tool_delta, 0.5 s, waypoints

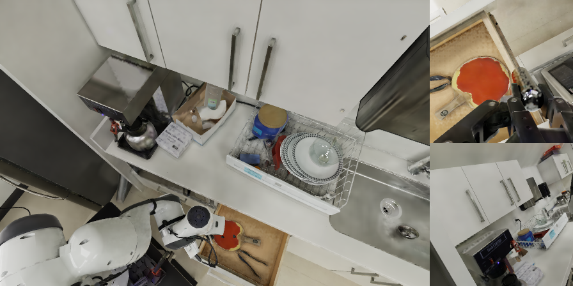R -61 1089 124, -2 100 1, -59 -2 80, 26. Camera 1185, -1 89 45, 100 1 0

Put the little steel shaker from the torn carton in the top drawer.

R500448546502502502474
